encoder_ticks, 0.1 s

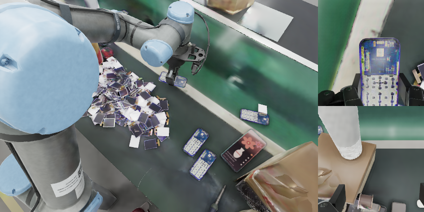R joints -71 -53 -112 -77 81 15, 367 -390 432, 48 -1 -88, 2 -100 2, 88. L joints -82 -110 -109 -52 90 77, 562 281 70, -1 0 -100, -94 -35 1, 48. Camera 145 3 749, 36 31 -88, 65 -76 0
1238,1448,769,1166,2969,2213,88,1119,801,813,1457,3070,2929,48

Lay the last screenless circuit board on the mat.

1238,1448,769,1166,2969,2213,88,1058,832,770,1469,3074,2539,8
